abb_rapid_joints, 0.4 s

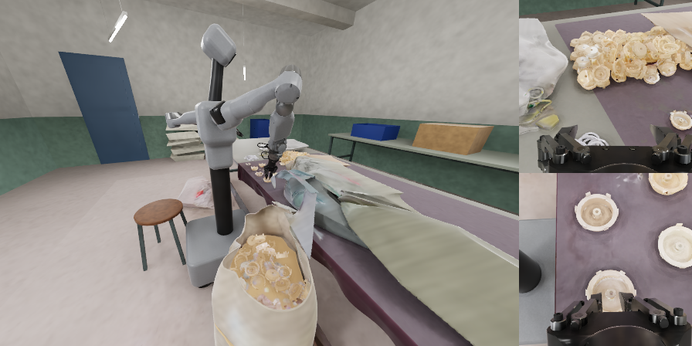R joints -119 -37 52 126 56 -21 -17, 286 -136 22, 1 37 -93, 100 -2 0, 21. L joints 136 -50 -109 -124 -56 33 49, 297 425 228, 72 -36 -59, -42 -91 4, 88. Camera -176 -1035 471, 38 85 -37, 91 -40 1
T_ROB_R: MoveAbsJ [-119.4,-36.6,52.0,126.4,56.4,-20.6,-17.1], vmax, fine, tool0;
T_ROB_R: g_MoveTo 20.6;
T_ROB_L: MoveAbsJ [136.3,-49.7,-109.3,-123.7,-56.1,32.5,49.0], vmax, fine, tool0;
T_ROB_L: g_MoveTo 87.8;

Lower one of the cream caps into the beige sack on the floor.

T_ROB_R: MoveAbsJ [-119.6,-36.8,52.0,126.2,56.4,-20.4,-17.1], vmax, fine, tool0;
T_ROB_R: g_MoveTo 4.4;
